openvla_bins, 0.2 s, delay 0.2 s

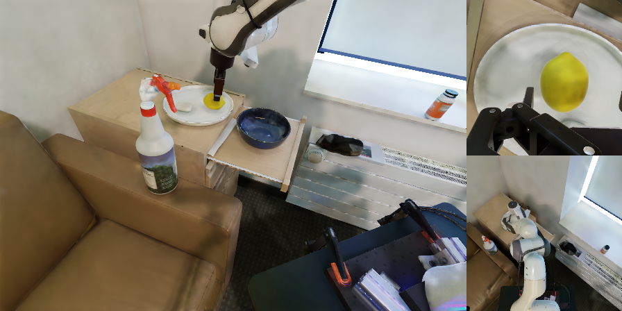R -56 -222 793, -17 58 79, -2 80 -59, 90. Camera 484, 7 -71 -70

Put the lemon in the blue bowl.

126 133 135 129 128 129 254
